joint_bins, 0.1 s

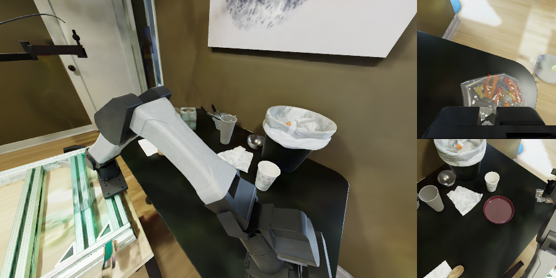R joints -68 138 104 -20 -1 -1, 210 -521 75, 23 -55 -80, -92 -39 0, 0. Camera 34 -481 514, 57 60 -56, 76 -65 6

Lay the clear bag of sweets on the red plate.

128 128 128 128 128 128 0
